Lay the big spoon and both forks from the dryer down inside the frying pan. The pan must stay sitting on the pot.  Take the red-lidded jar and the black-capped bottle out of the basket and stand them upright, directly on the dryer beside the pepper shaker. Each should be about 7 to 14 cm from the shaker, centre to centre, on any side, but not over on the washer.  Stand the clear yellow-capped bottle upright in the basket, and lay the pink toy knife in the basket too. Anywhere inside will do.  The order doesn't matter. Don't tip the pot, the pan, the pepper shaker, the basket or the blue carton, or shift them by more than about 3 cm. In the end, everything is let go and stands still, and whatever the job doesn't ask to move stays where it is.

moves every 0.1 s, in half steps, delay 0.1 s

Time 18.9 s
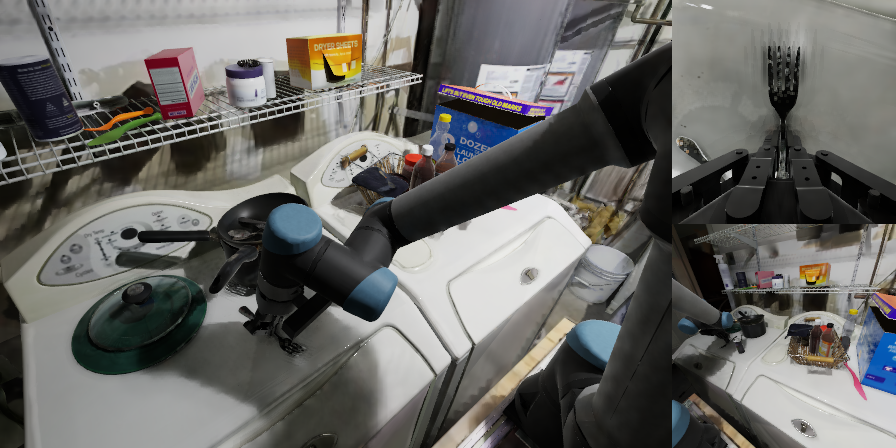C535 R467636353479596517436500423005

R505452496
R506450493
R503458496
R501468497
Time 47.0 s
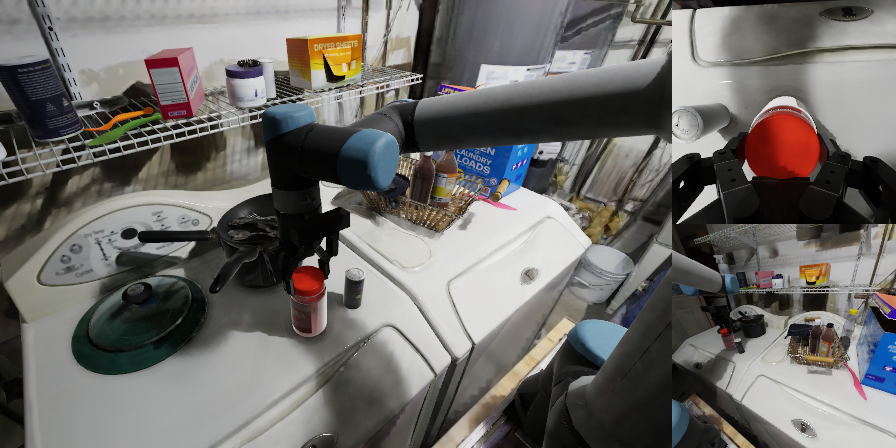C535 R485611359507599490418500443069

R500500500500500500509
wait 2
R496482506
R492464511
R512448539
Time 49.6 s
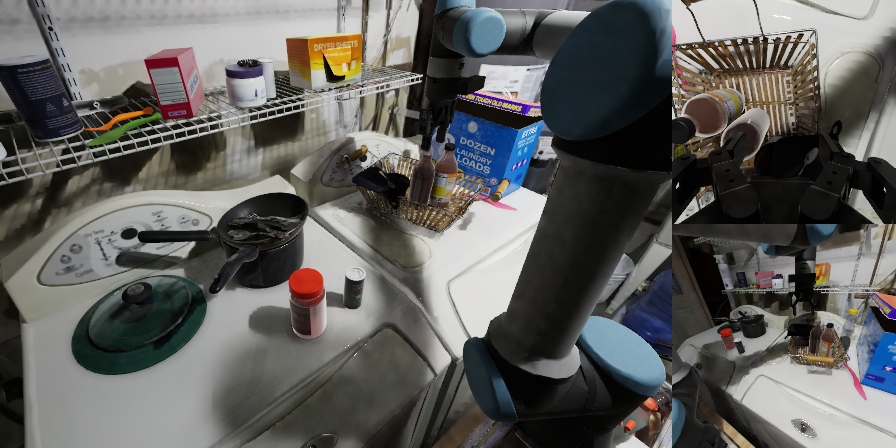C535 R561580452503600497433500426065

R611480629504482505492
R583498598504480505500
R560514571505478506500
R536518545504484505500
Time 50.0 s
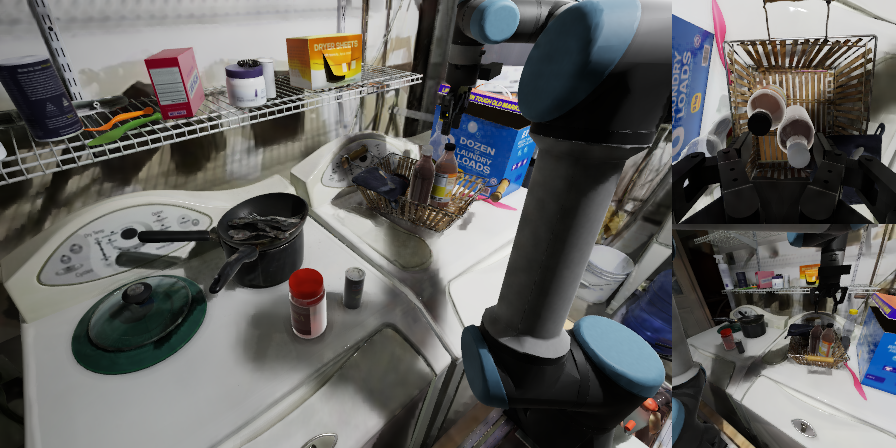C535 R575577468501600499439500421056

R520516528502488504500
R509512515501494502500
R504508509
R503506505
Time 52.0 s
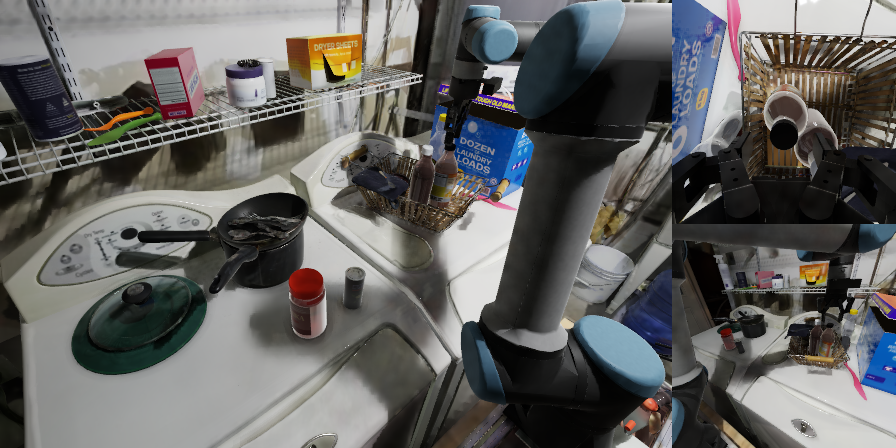C535 R579586473500600500444500417056

R501536497
R501524497
R501514497
R501510497
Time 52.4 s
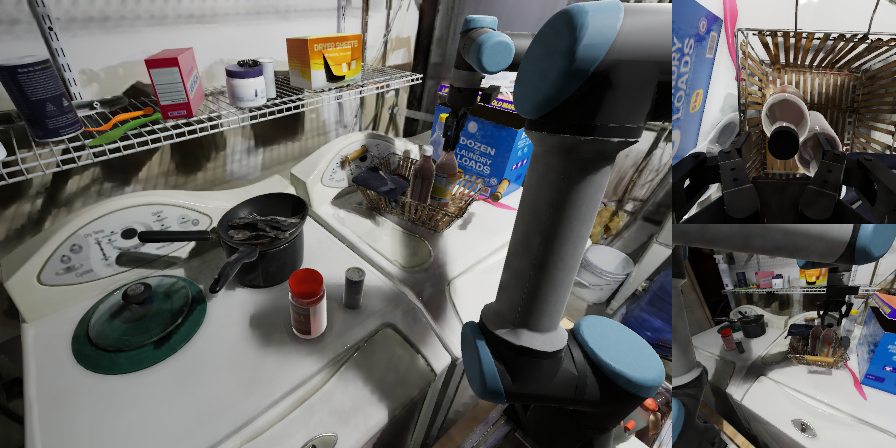C535 R579591473500600500444500417056

R499506498500500500460
R499504498500500500460
R499502498500500500460
hold
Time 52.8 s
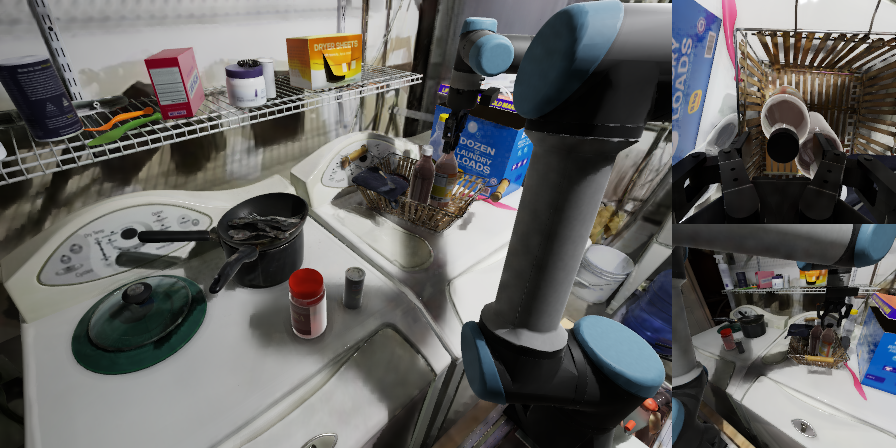C535 R579592473500600500444500417052

R500498500500500500460
R500496500500500500469
R500498500500500500471
R500498500500500500471
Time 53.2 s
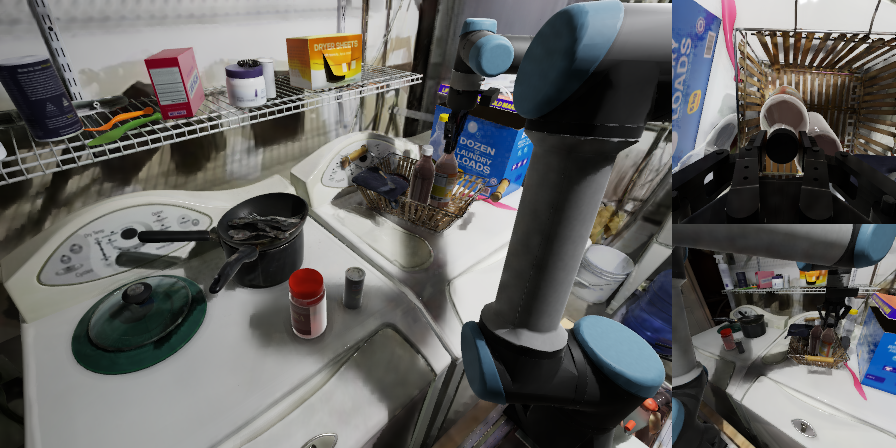C535 R579592473500600500444500417029

R504482494500500500471
R507468488
R516440477
R522412467
R520380449
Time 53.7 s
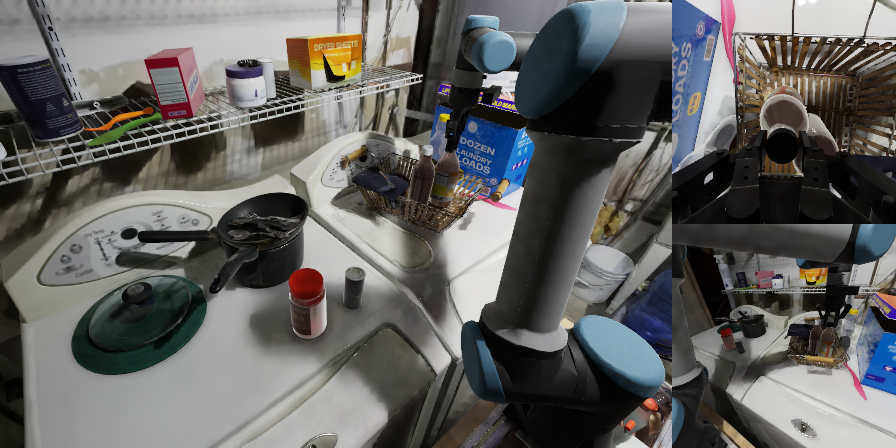C535 R580589471500600499444499417029

R516354431
R489346406502496499490
R462346385
R417370365502492499490
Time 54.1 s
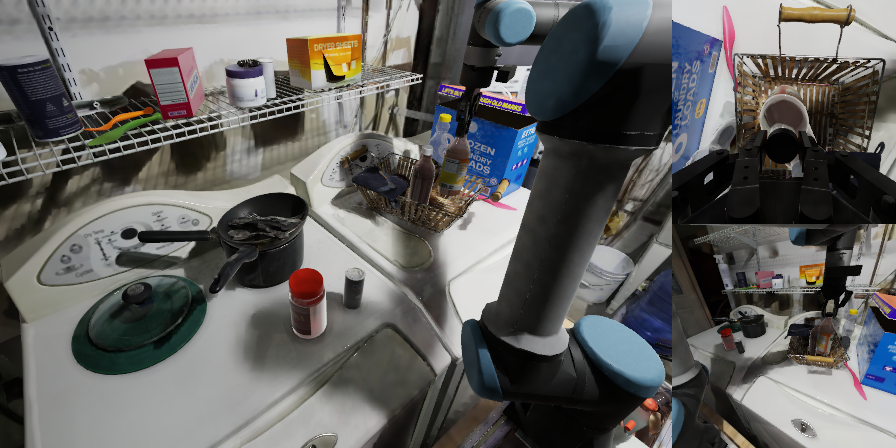C535 R581575464500600499444499417029

R379394351502488499490
R347428344503486501490
R326456341503486501490
R317490341502486499490
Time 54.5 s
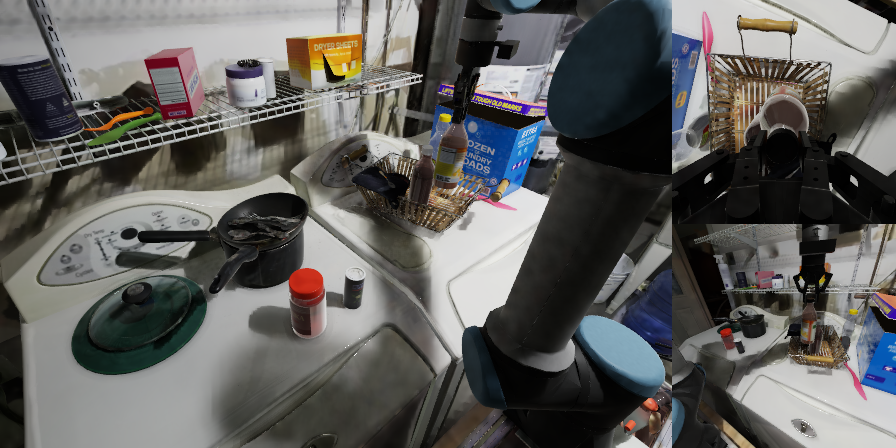C535 R568562447500600499447499415029

R311514343500486500490
R311544348500486500490
R314564353500486500490
R319586360503486501490
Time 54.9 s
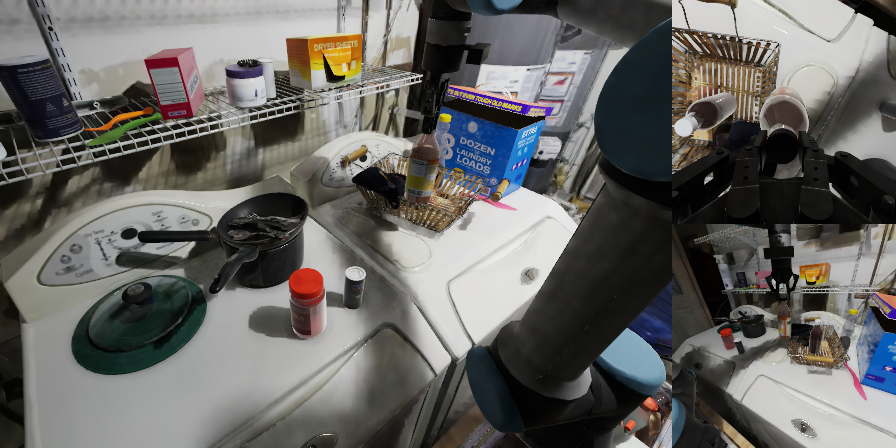C535 R546563429500600499452499412029

R322602365503486501490
R333608375503484501490
R343608382503484501490
R365600396500478500490
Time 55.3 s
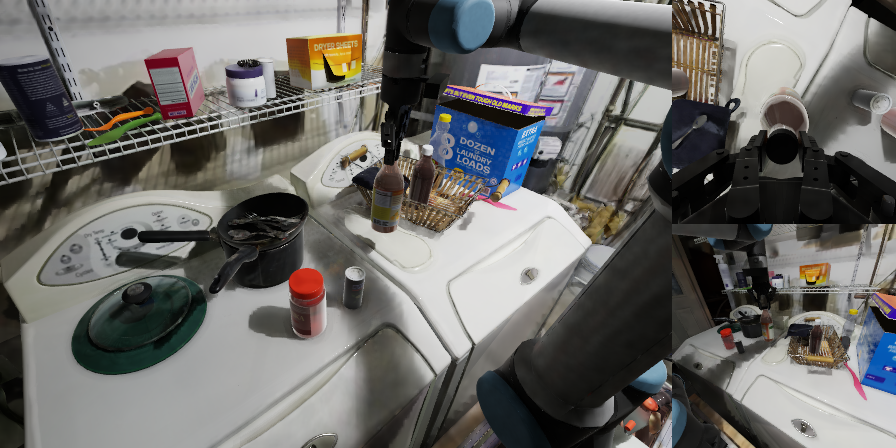C535 R525575413500600499458499409029

R386590408500472500490
R418578428500468500490
R443568445500466500490
R466556465500472500490
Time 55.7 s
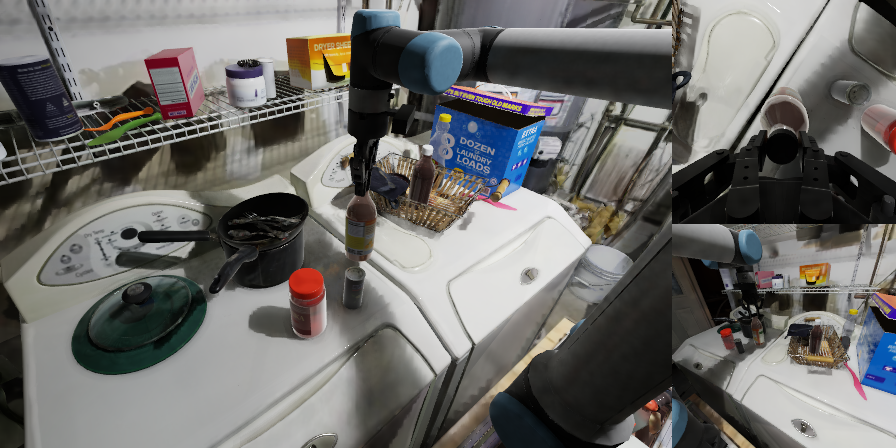C535 R511586402500600499467499405029

R482546480501480502490
R491532491501488502490
R496520495501494502490
R496512497
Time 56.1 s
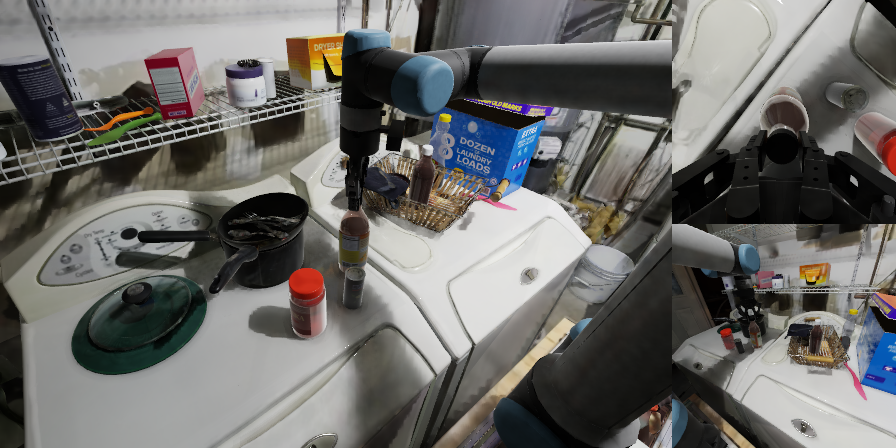C535 R508592399500600499476499403029

R496506497
R497502499
hold
hold
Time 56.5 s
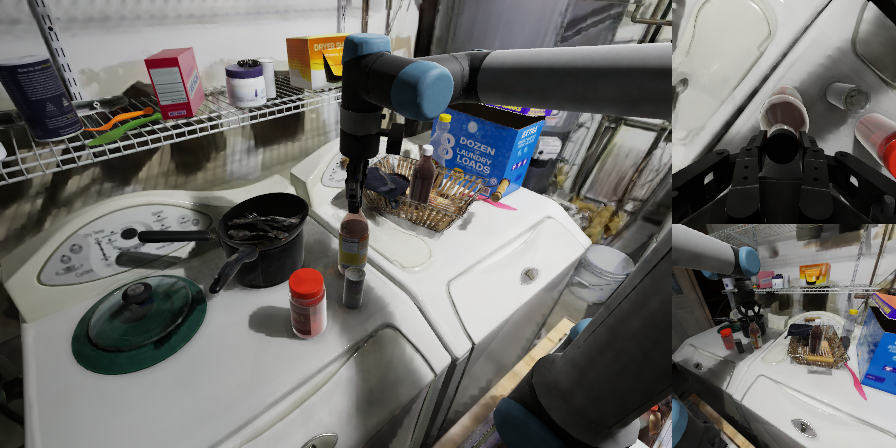C535 R508593399500600499477499403029

hold
R497498499500500500521
R497498499500500500521
R500498500500500500521
R500498500500500500521
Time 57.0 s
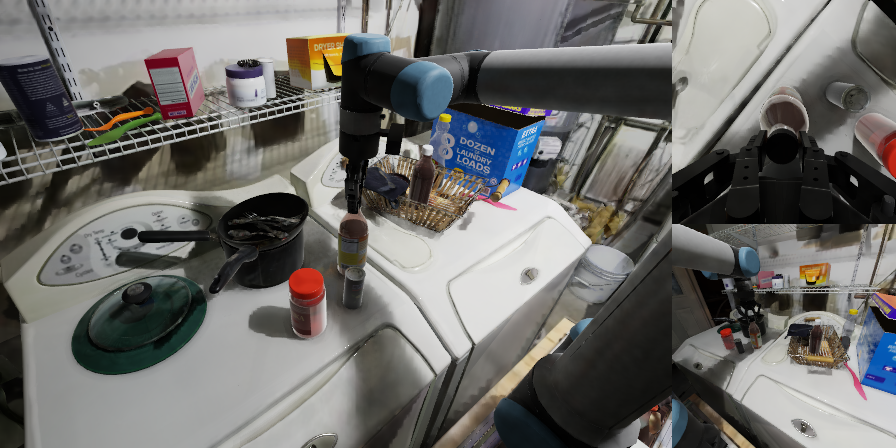C535 R508593398499600500477499403029

R500498500500500500521
R500498500500500500506
hold
hold
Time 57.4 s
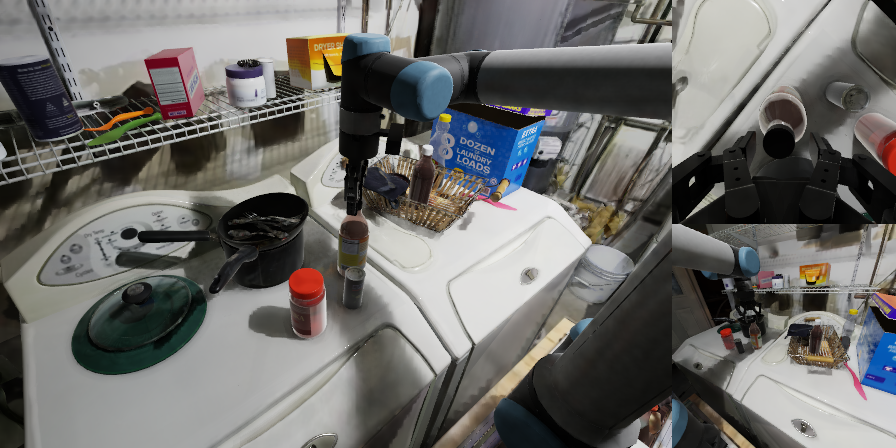C535 R507593398499600500477500403050

R505480497501502502500
R509462496
R544452499503506505500
R575450505506508508500
R622462516508510512500
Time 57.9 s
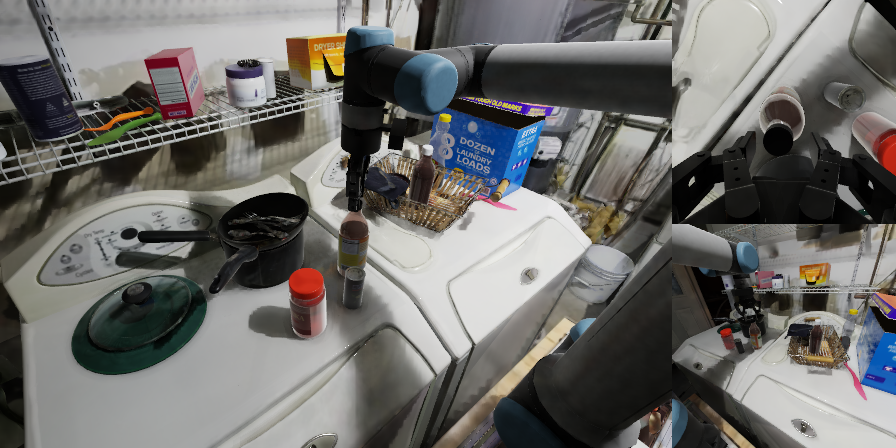C535 R510588398498600500476500403050

R659478523509512515500
R693498531508514516500
R716512536509514518500
R728520539509514518500
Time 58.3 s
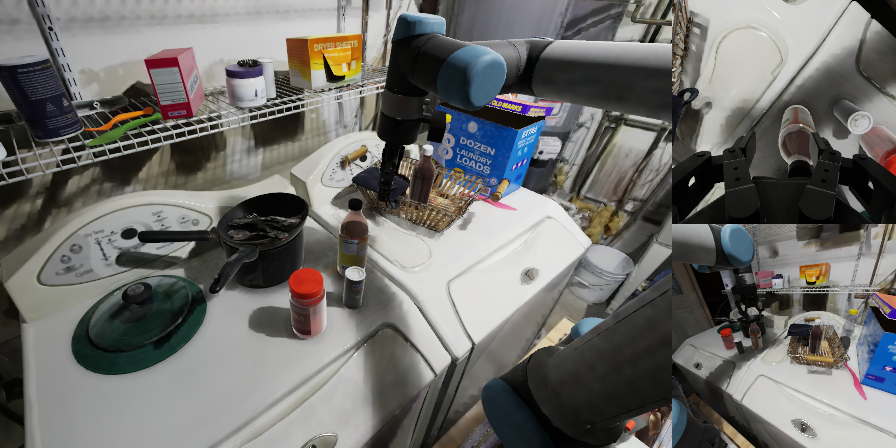C535 R526585401493600503472501404050

R736524537509514518500
R738526541510514517500
R741528542511514519500
R739530547511516519500
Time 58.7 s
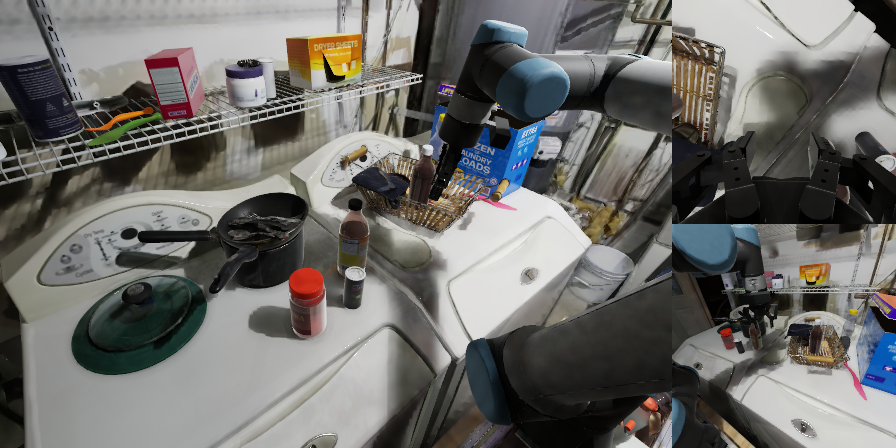C535 R554587406485599508466502406050

R738532554510516522500
R736534564509516520500
R733536574509516520500
R726540591509514520494
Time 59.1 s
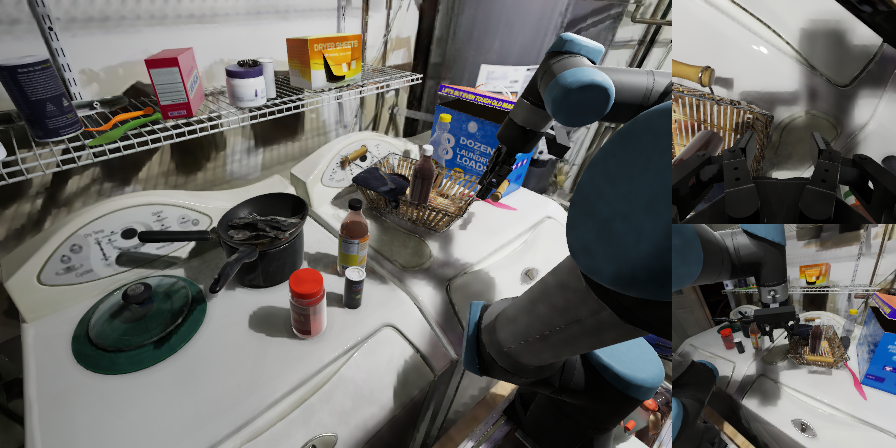C535 R583591413478597513460503408050

R720542606509514518494
R701546636509514518490
R683548659510514517490
R659566675510514517487
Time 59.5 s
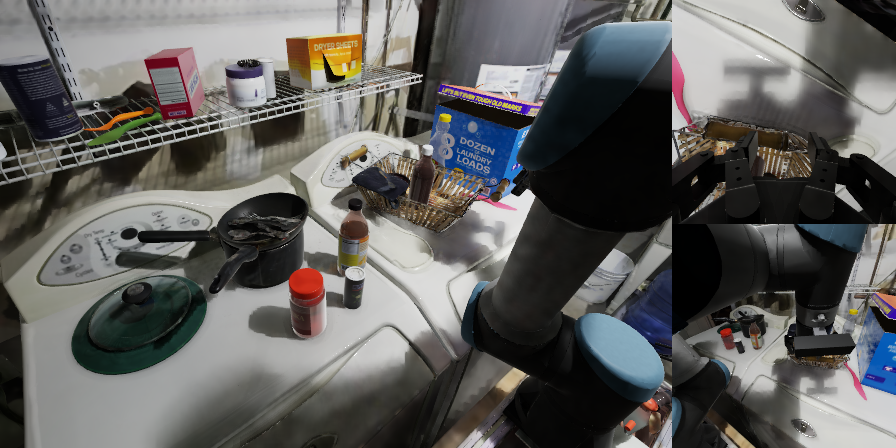C535 R608595426471594518455503411045

R642584685511516519490
R617604673514520524492
R595620661514524531494
R568622630515524533500
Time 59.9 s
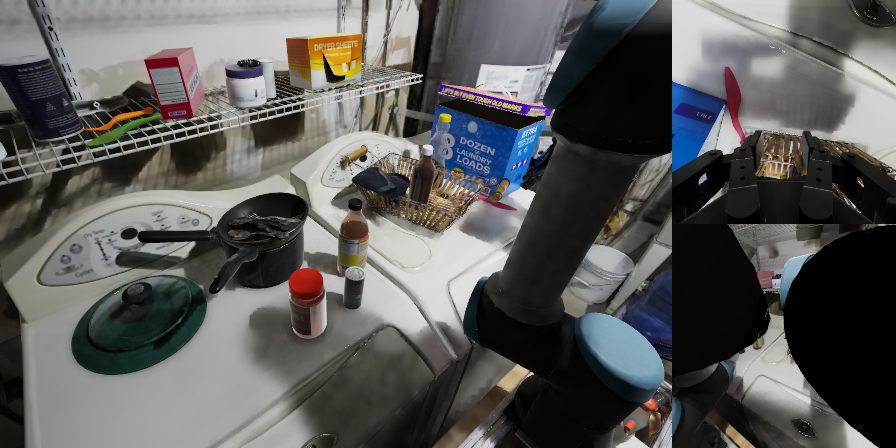C535 R625604448465590524449503414035

R548620606514524531500
R530600574512520525500
R520580552509516520500
R512554530506510513500
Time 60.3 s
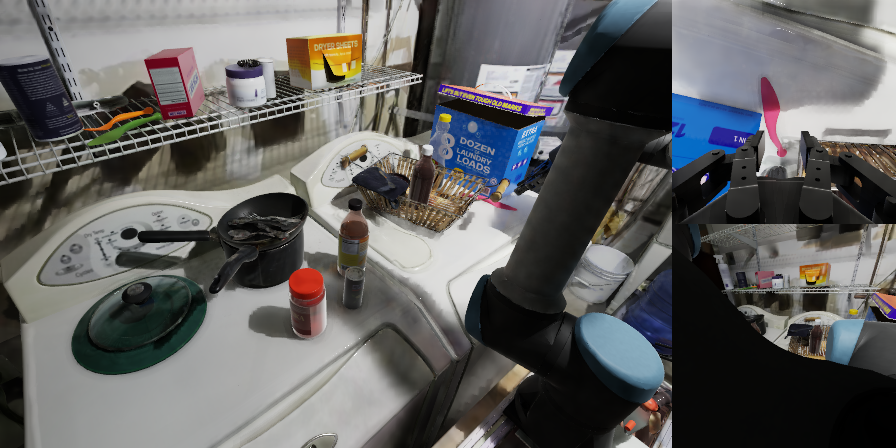C535 R632618462456584533441501419034

R508536516503506507500
R505522506502504504500
R503514501
R504510498
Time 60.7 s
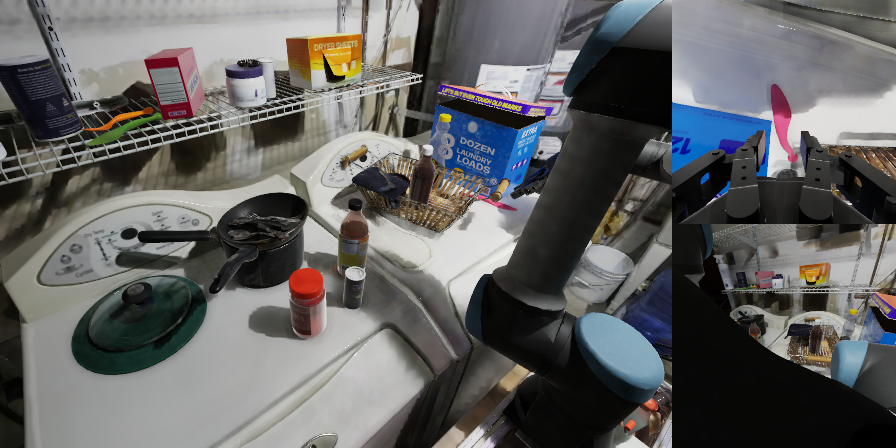C535 R633622465454581536438500421034

R503508496
R503506496
R501504497
hold
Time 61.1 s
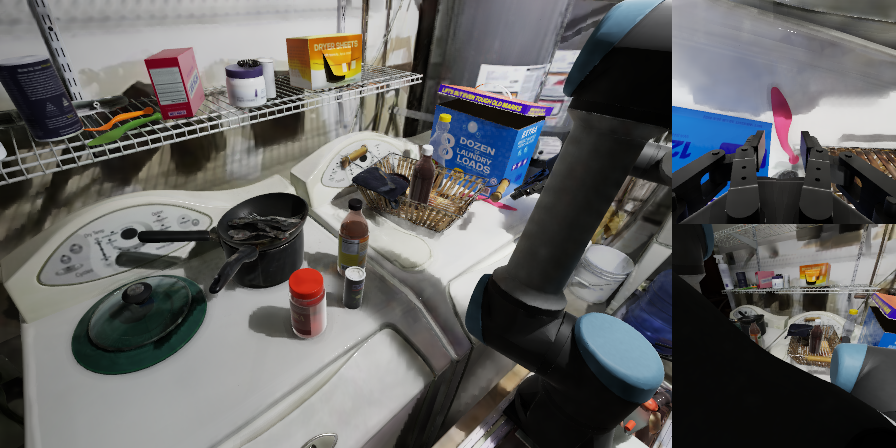C535 R633623465454581537438500422034

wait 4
R492510506
R486522513
R474540521
R466554527500502500500
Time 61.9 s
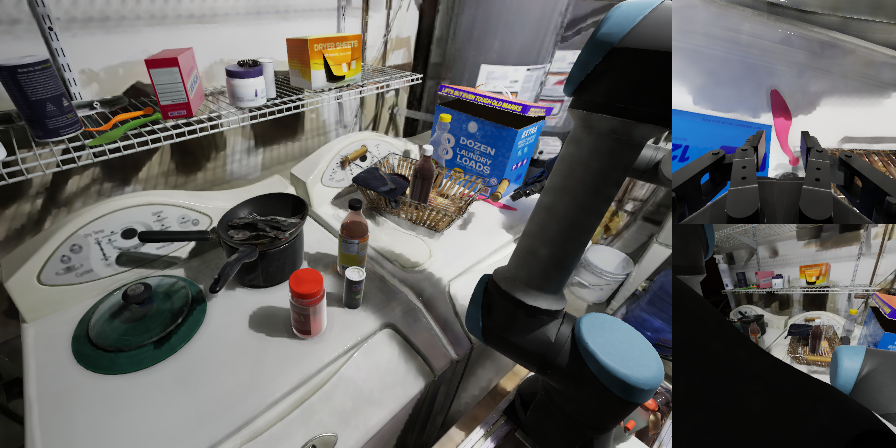C535 R633624465454581537438500422034

R466552527
R469548523
R475536518
R480528514
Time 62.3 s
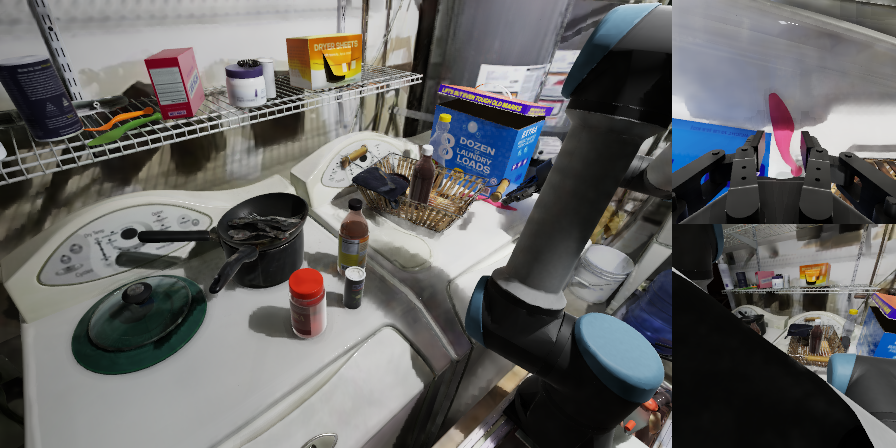C535 R629630468455581537437500422034

R485518509
R489510505
R493506503
R494504501
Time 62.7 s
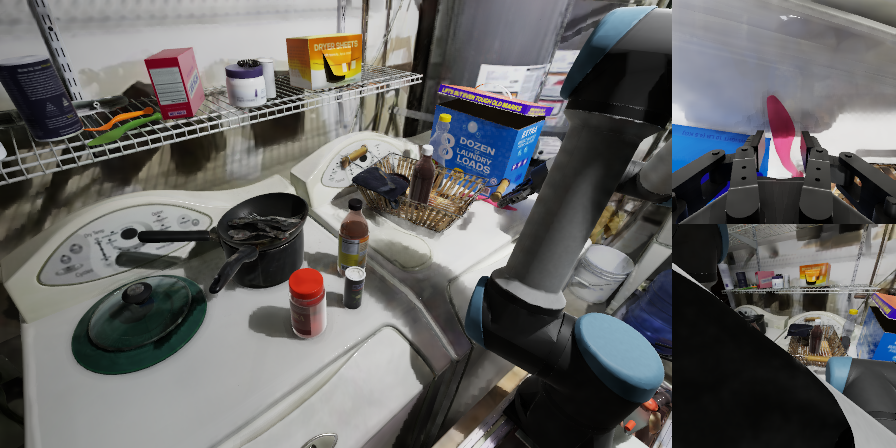C535 R628633469455581537437500423034

R494504501
R494504501
R496504500
R496504502
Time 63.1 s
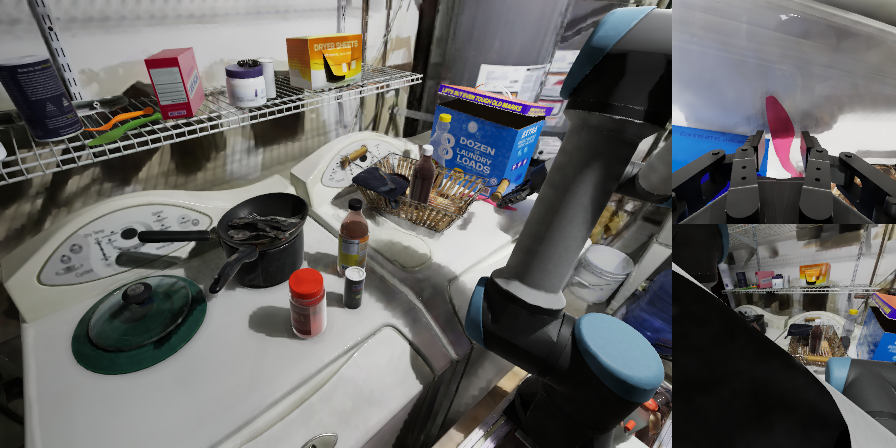C535 R627633469455581537437500423034

hold
hold
R502500499500500500466
R502500499500500500466
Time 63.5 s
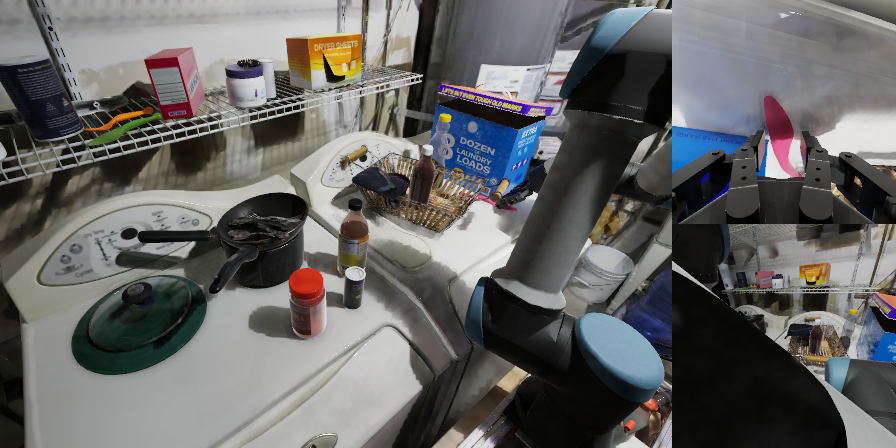C535 R627634469454581537437500422034

R502500499500500500466
hold
R502498499500500500475
R503492496500500500482
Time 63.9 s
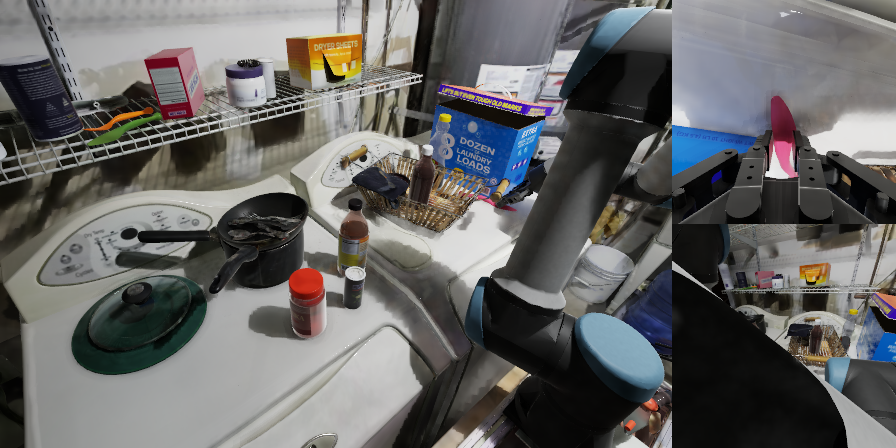C535 R627634469454581537437500422018

R503494496498500501483
R503494496498500501483
R504496498498500501484
R504498498500500500485
